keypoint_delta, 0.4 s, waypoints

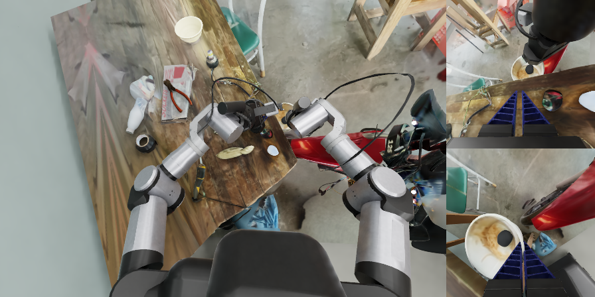R 208 916 416, 7 91 40, 72 23 -66, 5. L 79 811 422, 58 69 43, 22 38 -90, 12. Camera 862, -10 94 33, 99 11 0

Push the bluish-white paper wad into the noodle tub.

R529503425504502496498500502 L491493433495514471495528465
